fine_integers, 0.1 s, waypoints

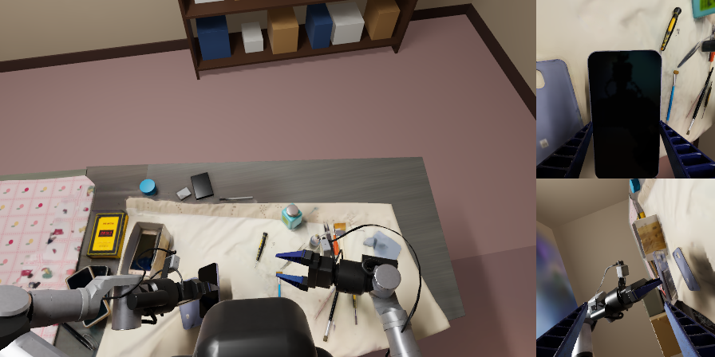R 328 -88 197, 33 94 -11, -34 1 -94, 90. L 294 131 98, 25 -53 -81, 9 -82 56, 76. Camera 43 -43 1219, 48 -3 -87, -7 -100 -1
32826,-8762,19742,-15889,5516,-119,9011,29405,13081,9752,25332,2103,2950,7624

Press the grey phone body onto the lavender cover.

32816,-8774,19702,-15839,5543,-106,9126,29458,13139,9477,25857,2200,3054,6277
